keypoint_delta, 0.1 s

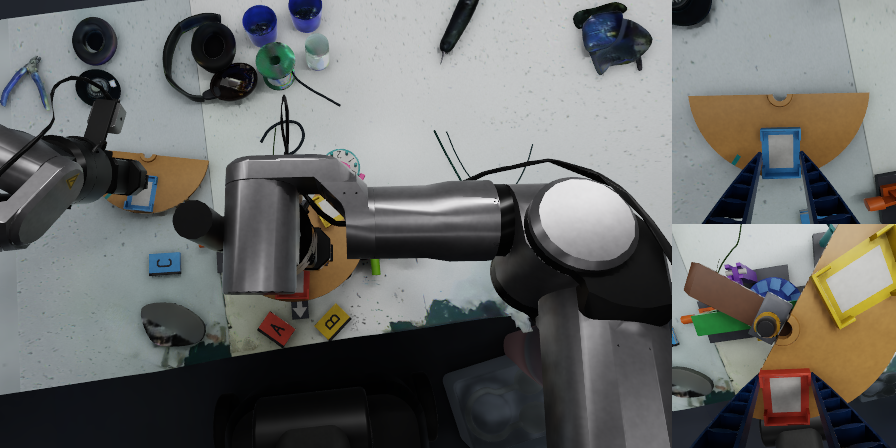R -65 697 62, 0 100 -1, 100 0 -1, 50. L -353 783 209, 0 97 24, 100 2 -10, 37. Camera 859, 0 99 17, 100 0 0

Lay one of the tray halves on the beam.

R496500503511500499487500500 L500500500495500501504500500
